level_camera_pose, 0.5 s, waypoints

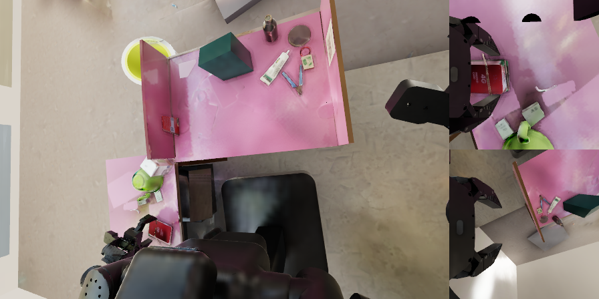R 242 522 169, 0 80 60, 30 -58 76, 100. L -683 851 -376, 0 100 0, 25 0 97, 108. Camera 853, -35 94 1, 94 35 0
R560630292500580560530442576100 L329713156500600500525500597108

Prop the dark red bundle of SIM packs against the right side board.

L329715156500600500525500597108
